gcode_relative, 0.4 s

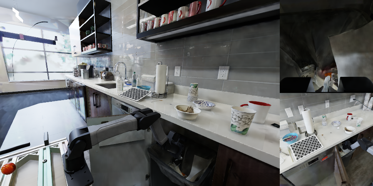R 613 -78 -329, 79 -11 -60, -13 -99 0, 10. Camera -48 -425 290, 63 75 -22, 77 -64 2

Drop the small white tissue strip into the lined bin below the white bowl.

G91 G1 X-0.1 Y0.2 Z-0.5 A0.0 B0.0 C0.0 S0.0
